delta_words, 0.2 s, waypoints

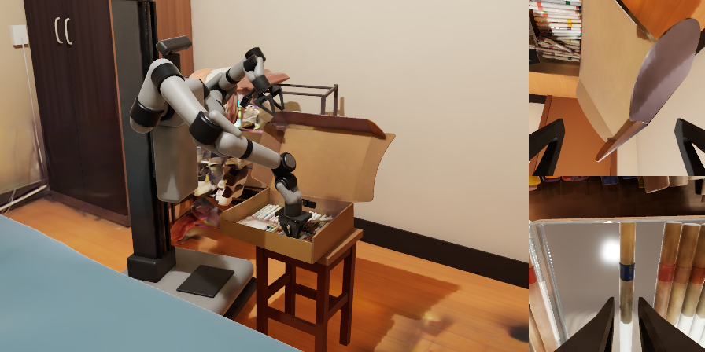R 94 809 1629, 1 100 3, 81 1 -59, 19. L 47 471 1998, 53 82 -21, 37 1 93, 89. Camera 829, 0 34 94, 100 0 0

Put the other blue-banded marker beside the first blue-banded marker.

R right 1 up 1 near 1 tipaway 0 close 17
